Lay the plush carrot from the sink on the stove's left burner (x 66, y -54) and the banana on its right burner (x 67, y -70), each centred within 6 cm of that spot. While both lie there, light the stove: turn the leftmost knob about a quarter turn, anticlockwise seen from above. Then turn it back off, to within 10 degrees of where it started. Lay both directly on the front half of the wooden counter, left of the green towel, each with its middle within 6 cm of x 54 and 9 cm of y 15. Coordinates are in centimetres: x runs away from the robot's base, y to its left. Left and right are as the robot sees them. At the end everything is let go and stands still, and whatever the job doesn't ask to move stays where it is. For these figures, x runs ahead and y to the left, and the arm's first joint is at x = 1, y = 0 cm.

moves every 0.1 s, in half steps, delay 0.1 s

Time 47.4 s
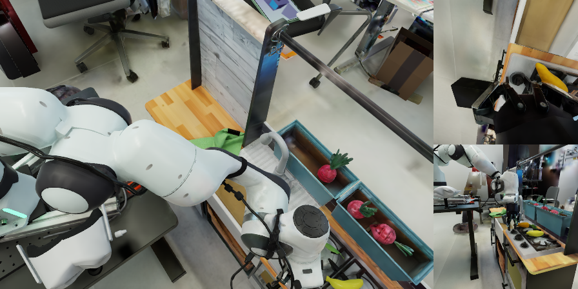C560 R552734281507599487563506577042e445614313

R512492502
R508492503
R501494503
hold
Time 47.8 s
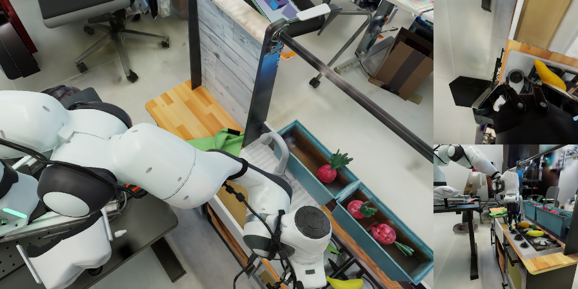C560 R554733281509599487562505578042e444616312

R496500500
R496500500
R496500500
R496500500
R496500500
R496500500
R496500500
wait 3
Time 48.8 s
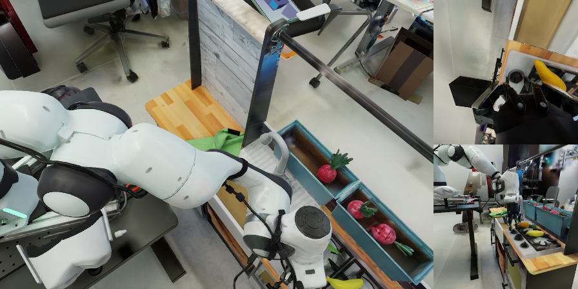C560 R554734281508599487562505578042e444616312

hold
R499496502
R499496502500500500460
R499496502500500500460
R500496500500500500460
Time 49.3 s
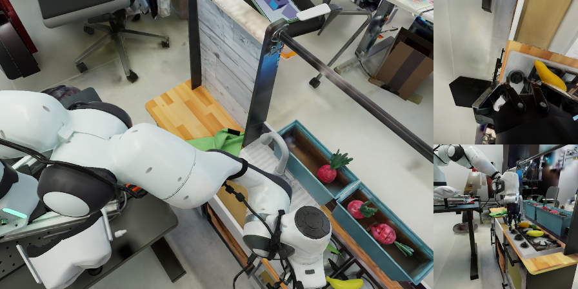C560 R553734281508599487562505578030e444616312

R500496500500500500469
R500498500500500500478
R500500500498500499487
R499500497498500499490
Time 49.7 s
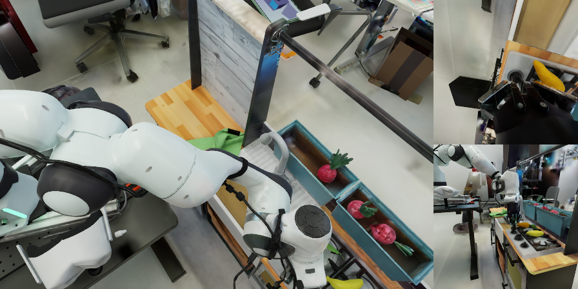C560 R554733281508599487562505578010e444616312

R499500497498500499490
R499500497500500500490
hold
hold
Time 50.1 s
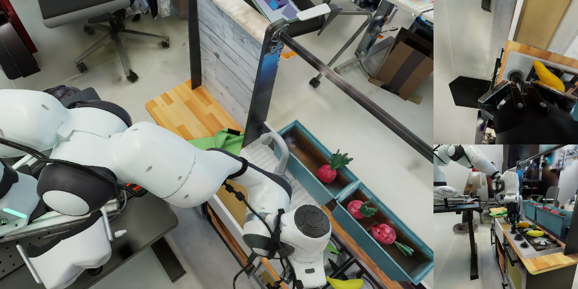C560 R554733281509599487562505578010e444615312

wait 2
R499500497500488500490
R499500497500476500490
R499500497500446500490
R499500497500420500490
R501500498502390501490
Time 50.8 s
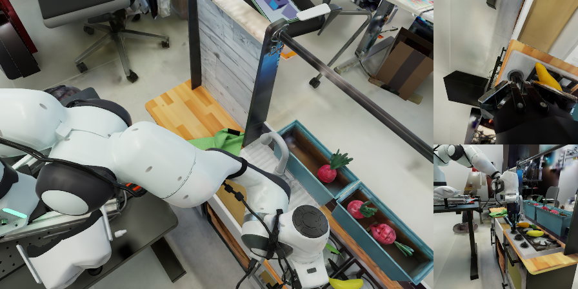C560 R554733281510599488548506587010e444614311

R500500500504376500490
R500500500504404500490
R501500503504396500490
R501500503503382499490
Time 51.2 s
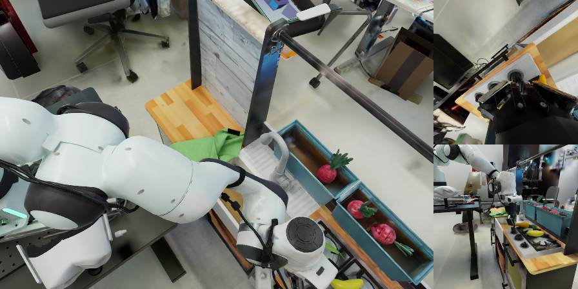C560 R554733280514599496489506599010e444611305

R500500504504376500490
R500500504504378500490
R500500506506406502490
R500500506505430504490
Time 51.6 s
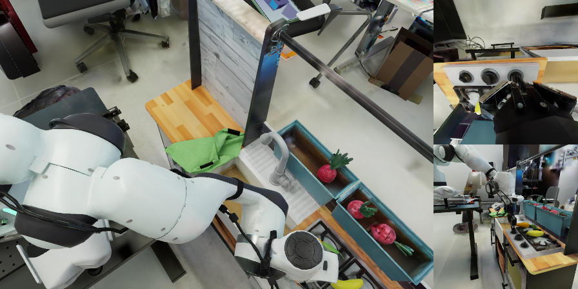C560 R554733280516599504434508575010e442612299

R499500508506460507490
R499500508506478507490
R497500508506490507490
R497500508507496505490
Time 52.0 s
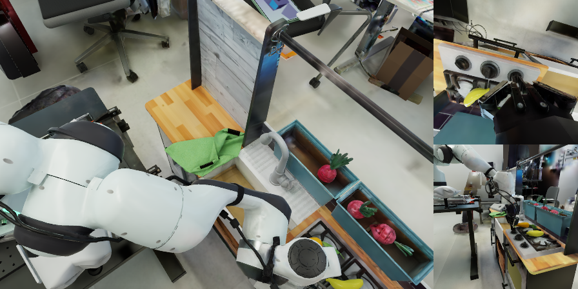C560 R554733280515599506423508563010e442614297

R497500508507500505490
R497500508507502505490
R497500508507502505490
R497500508507502505490
R497500508507502505490
R497500508507502505490
R497500508507502505490
R497500508507502505490
R497500508507502505490
R497500508507514505490
R497500508507526505490
R497500508507560505490
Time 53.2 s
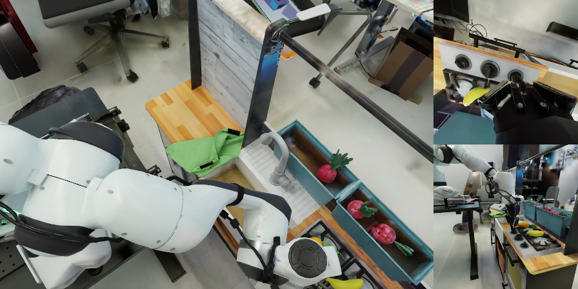C560 R554733280515599506423508564010e442613297

R497500508508588503490
R499500508506618502490
R500500506504640500490
R500502506503646499490
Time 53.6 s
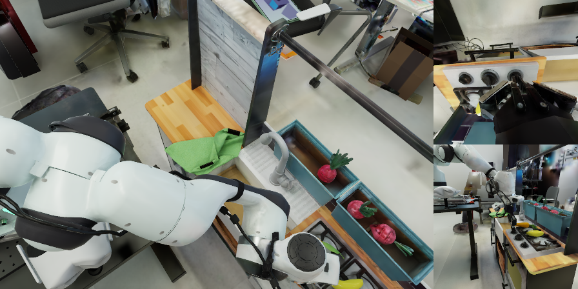C560 R554733280515599502454505589010e442612300

R500500504503614499490
R501500503501618498490
R501500503503618497490
R502500501503624499490
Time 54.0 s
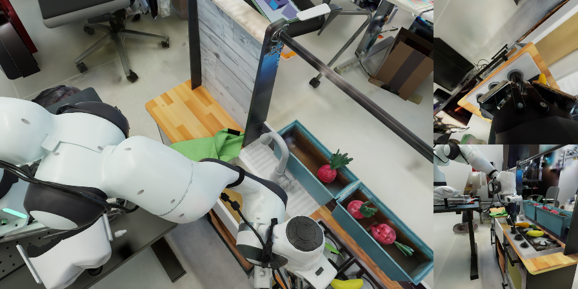C560 R553733281514599493513505599010e444611307

R500502500502602501490
R500502500501578503490
R501502498501550503490
R501502498503530503490
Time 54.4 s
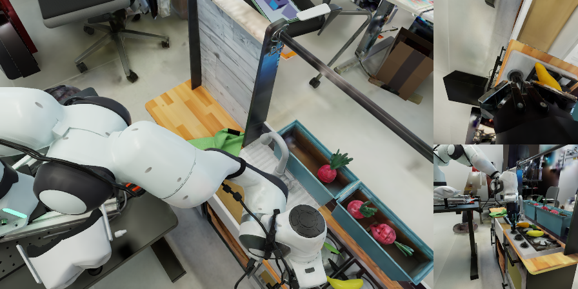C560 R554733281511599487558505581009e445613312

R499502497503518503490
R499502497502512505490
R499502497502510505490
R499502497500508504490
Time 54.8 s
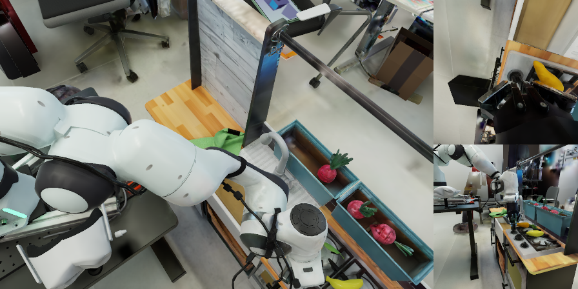C560 R554733281511599487562504578009e445613313

R499502497500508504490
R499502497500508504490
R499502497500508504490
R499502497500506504490
R499502497500506504490
R499502497500506504490
R499502497500506504490
R499502497500506504532
R499502497500506504532
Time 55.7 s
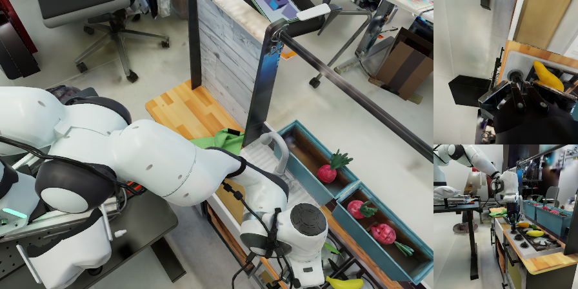C560 R554733281511599487562504578010e445613313

R499502497500506504532
R508502503502506501523
R512504507503504497515
R512506507501502496506
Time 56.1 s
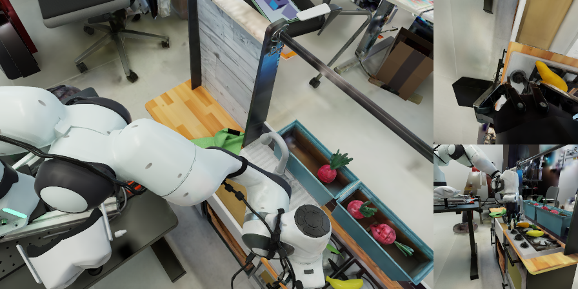C560 R552732280507599486564506577038e445613313

R509510503
R506510502
R504506500
R505502498
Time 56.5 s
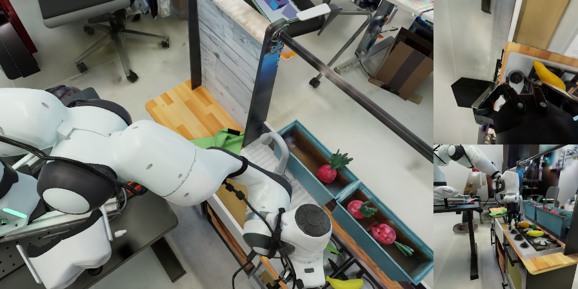C560 R553733281508599487564505576041e444615313

R503498497
R503496497
R501496498
R501484498
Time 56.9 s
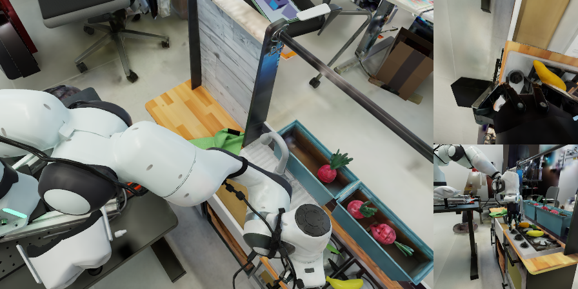C560 R554733281508599486564505576041e444616313

R501472498
R517444494496494492486
R533418491492490486486
R566432484482478474488
R589456478472468466500
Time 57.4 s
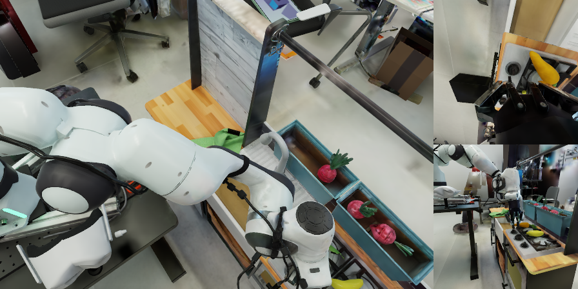C560 R561726279517597484563502578027e444615313

R587486477469464467500
R581508477469466469500
R565518479475472476500
R551516483481478482500
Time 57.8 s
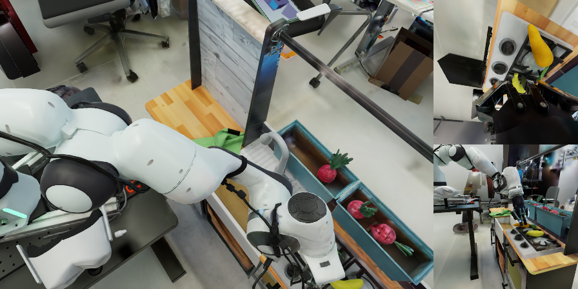C560 R573723276535590475553503585027e444620313

R537510486488484487500
R529502485491488490500
R519496484491490495500
R513494483492492497500
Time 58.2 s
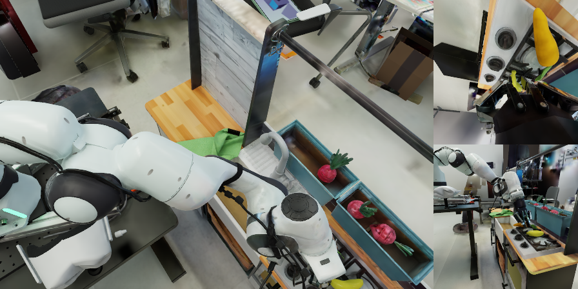C560 R577725277541587474549504587027e442628312

R508494484494494498500
R504496484496494500500
R502498484496494500500
R499500485
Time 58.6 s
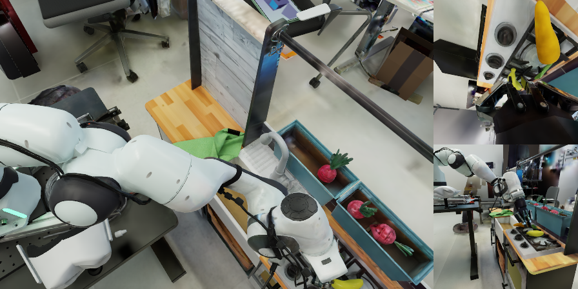C560 R578724276542587473548504588027e442630311

R499502491
hold
R500500506
R499500508
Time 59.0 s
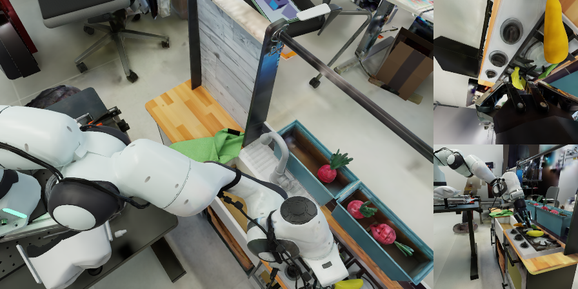C560 R578724274542586472546506589027e441631310

R500500506
hold
hold
hold
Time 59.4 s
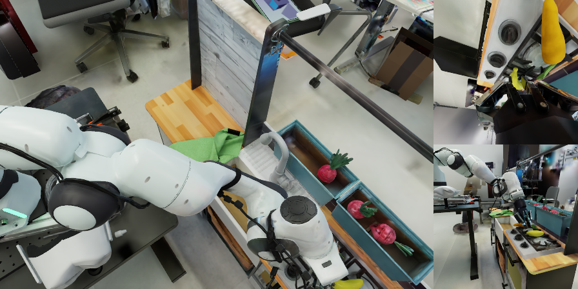C560 R578725275543586473546505589027e441631310

hold
R501504498500502496500
R501510498499502491500
R503518497497502486500
R499528497496502482500
R498532499496504482500
R496528499495504483500
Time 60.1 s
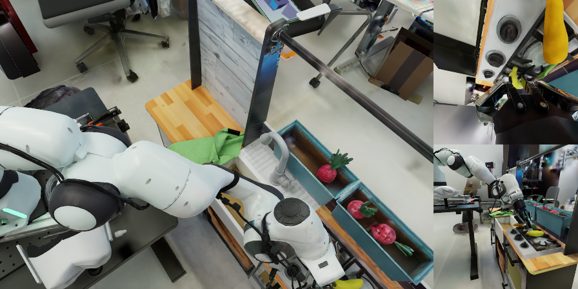C560 R579726275548583473545503589027e441632310

R496522499495504485500
R499516497495504485500
R499512497495504485500
R499514497497504486500
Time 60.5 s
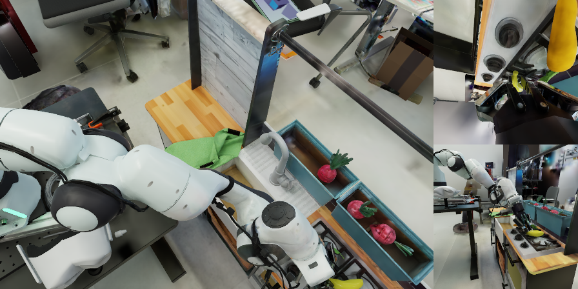C560 R579729275554580472545501589027e440635310

R496514499497504490500
R496514499496504492500
R496512500498504495500
R497510501498504495500
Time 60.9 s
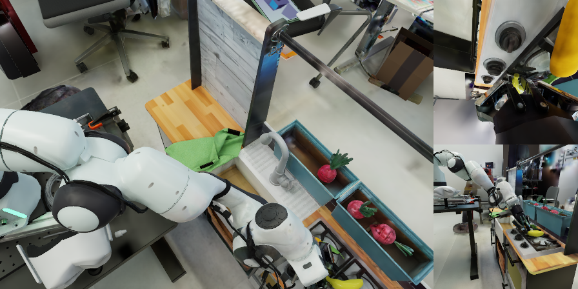C560 R578732274556577471545500589027e439637310

R497506501
Re499502497
hold
hold
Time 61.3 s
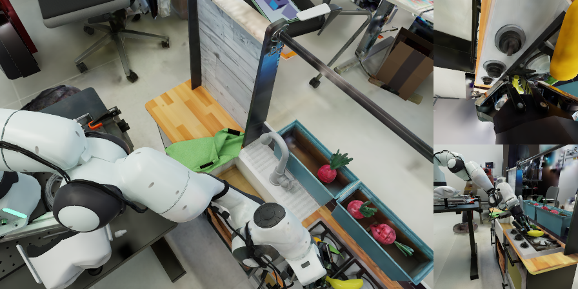C560 R578732275557577470545501589027e439638310

hold
hold
hold
hold
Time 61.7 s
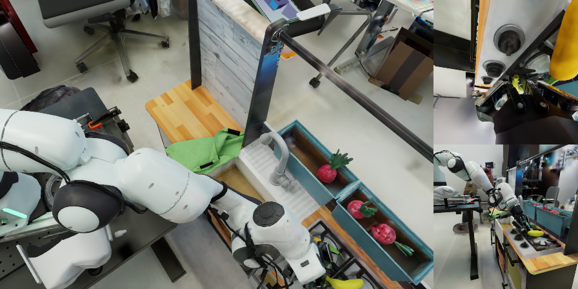C560 R578732275557576470546500589027e439638310

hold
hold
hold
hold
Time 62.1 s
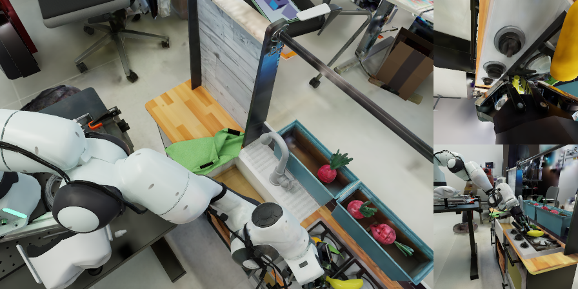C560 R578733275558576470547500588027e439638310

hold
R502498501499500502472
R502498501499500502472
R502498501499500502474
R502498501499500502483
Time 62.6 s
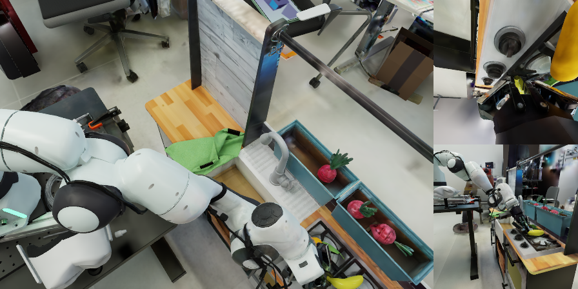C560 R578733275558576470547500588015e439638310

R502498501499500502486
R500498500499500502486
R500498500499500502486
hold
hold
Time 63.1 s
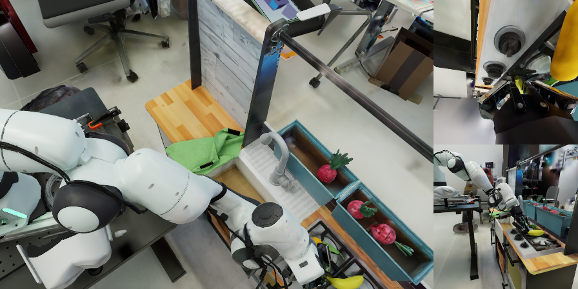C560 R578732274557576469547500588013e439638310

hold
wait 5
R506490500501500498490
R511478498
R513462499500500496490
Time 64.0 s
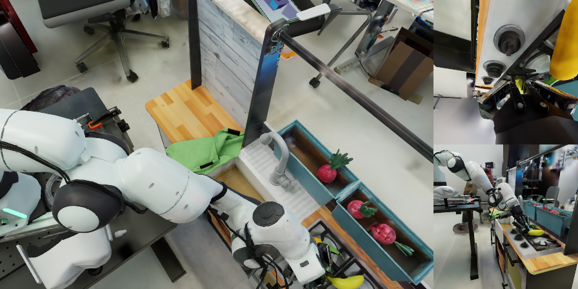C560 R578732275557576469547500588013e440637310

R513450500
R497454509
R478462520
R455470530501500503490
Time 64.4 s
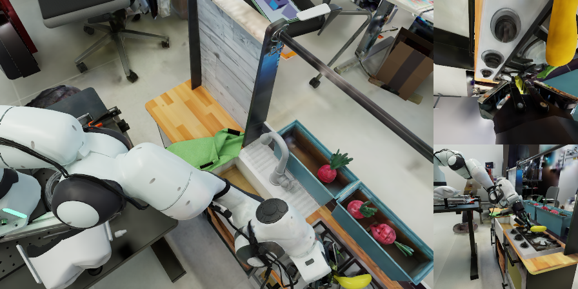C560 R581725275559575469547500588013e442631313

R437474536502502505490
R418470542504502508490
R405466548505504508490
R390458555507504509490
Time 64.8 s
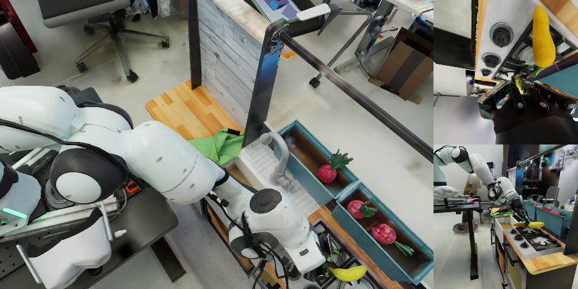C560 R576722280558575470546500589013e444619319

R379454562508506512490
R363450575508506512490
R353446586508508512490
R342448604508508512490
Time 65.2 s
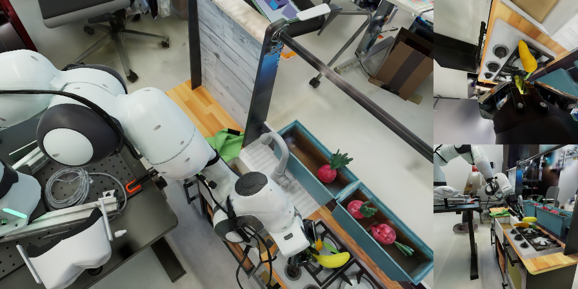C560 R564717289555579471546501589013e444602329

R333450615509510510490
R331458627508512507490
R334464632507514505490
R343474636506514502490
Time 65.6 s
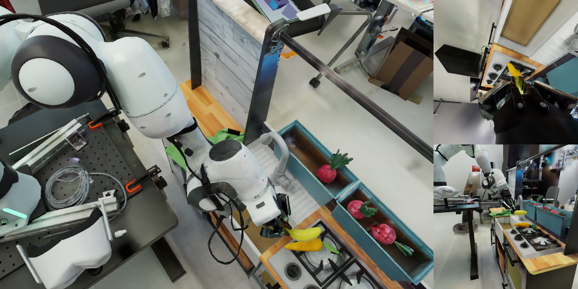C560 R545712306549582471548502588013e437586345

R353482637504514500490
R364488637503516497490
R371492636503516497490
R376494633501516496490
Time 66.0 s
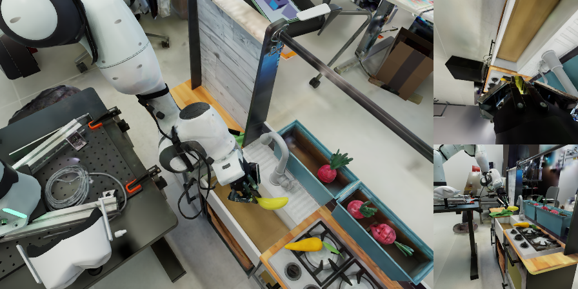C560 R523711331546583469553501585013e421579367

R378494632501516498490
R384494630501516498490
R388496629501516496490
R391500626500516496490
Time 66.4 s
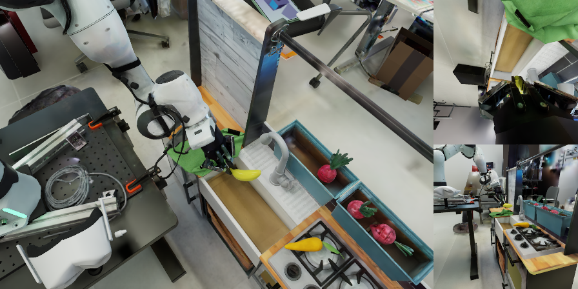C560 R505710354543584468558501581013e401578384

R396502626500516496490
R398504624498516493490
R403506624498514493490e346546554
R407506625498514493490
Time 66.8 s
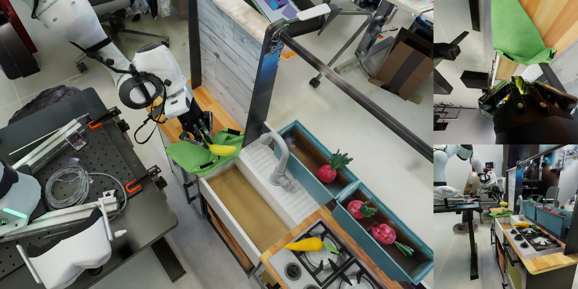C560 R487711376540585465563502577013e379579393

R410506629498514493490
R416508635499514491490
R417510638499514491490
R419522638499514491490
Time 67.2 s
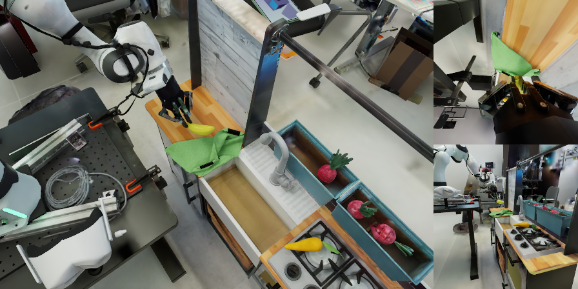C560 R470711396538584462568502573013e360583397

R419532638500514494490
R433564622500512494490
R448592606500510494490
R473616573498506493490
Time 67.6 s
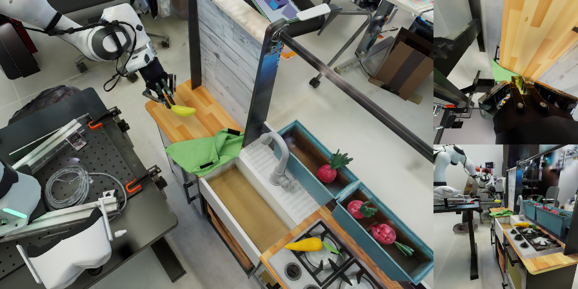C560 R457714414537584460571502570013e349589397

R489632547500504496490
R504622525
R511608517
R514582514
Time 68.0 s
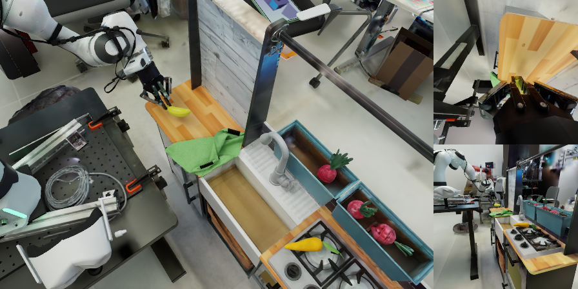C560 R453728420539582458572501569013e348600399

R511564517504504500490
R506546517506504502527
R501534515506504502527
R498528510506504502527
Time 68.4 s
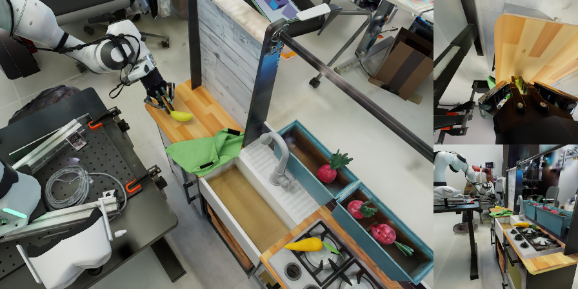C560 R454734421540581457572501570017e350607400

R497526508506504502518
R497526508505504504510
R498526506505504504500
R500522506506504502500
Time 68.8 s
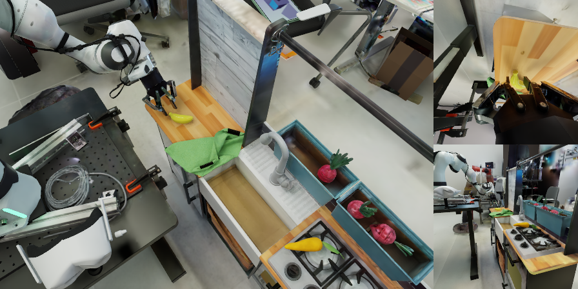C560 R454736422539582458572501569040e351608400

R503516503
R503508503
R501502503
hold
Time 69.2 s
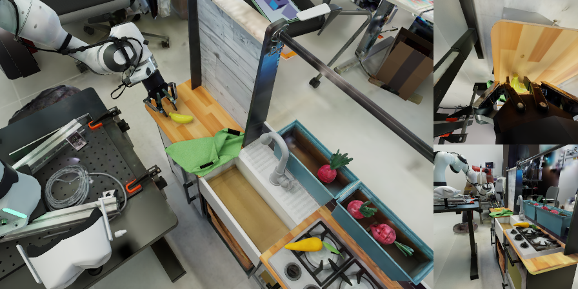C560 R454738422538583458574501568040e352609400

hold
hold
hold
hold
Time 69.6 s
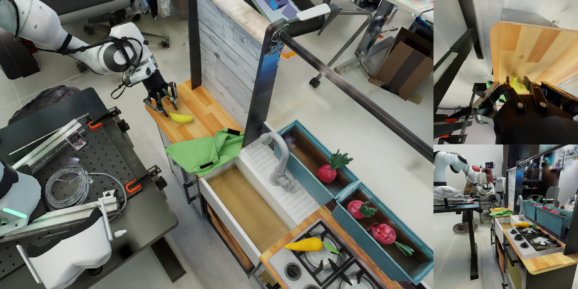C560 R454738423538583459573500568040e352609400

hold
R499498497
R499498497
R499498497
R499498497
R499498497
R499498497
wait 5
R497484501
R497470501
R499428502
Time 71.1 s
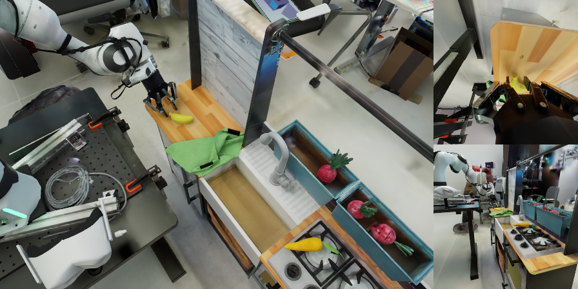C560 R454738422538583459573500568040e352608400

R500390500
R527378461500494504524
R549382420500488511524
R574412376501482515522
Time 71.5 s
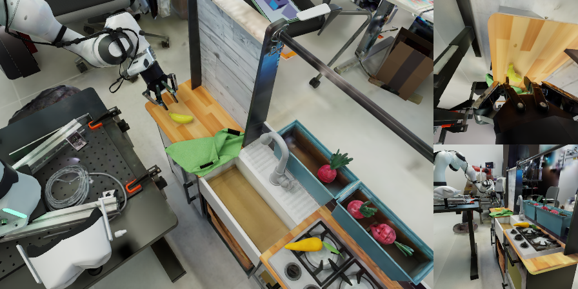C560 R458724421541583461572497569050e351600399

R592440351503480516513
R601462343504480518505
R601476348506478519500
R600480358509478521500
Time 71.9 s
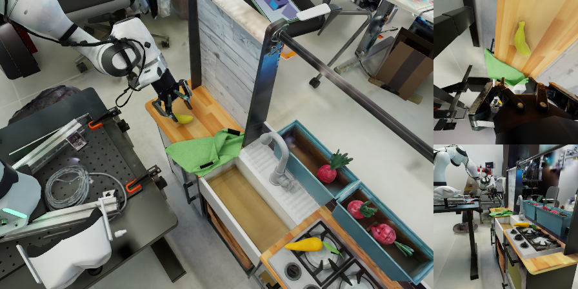C560 R474716397541584464565500576064e362588397

R597478365512478519500
R597474370512478519500
R600472375513476518500
R604470376513476518500
